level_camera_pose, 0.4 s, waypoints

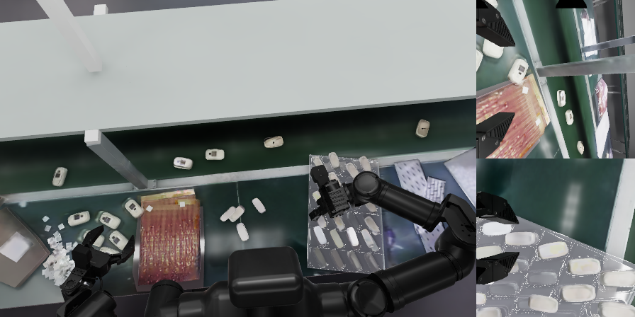R 305 1195 216, 3 100 -7, 95 -1 30, 51. L -421 1139 158, 23 56 80, 96 3 -29, 108. Camera 1265, -1 94 35, 100 1 0
R576799304503600493595499530051 L395785290523556580596503471108

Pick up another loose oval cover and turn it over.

R576798305503600493595499530051 L386775299518560578595509471108
